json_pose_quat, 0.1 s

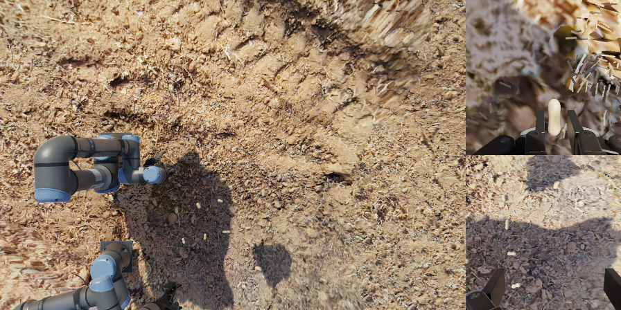R 379 -329 456, 47 3 -88, 1 -100 -2, 87. L 259 133 34, 5 -9 -100, 81 59 -1, 22. Camera 562 250 1991, 2 0 -100, 100 0 2
{"right": {"position": [0.379, -0.329, 0.456], "rotation": [0.013, -0.971, -0.001, -0.240], "gripper": 0.087}, "left": {"position": [0.259, 0.133, 0.034], "rotation": [0.041, 0.452, 0.891, -0.027], "gripper": 0.022}}

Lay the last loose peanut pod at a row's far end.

{"left": {"position": [0.258, 0.133, 0.031], "rotation": [0.040, 0.452, 0.891, -0.027]}}
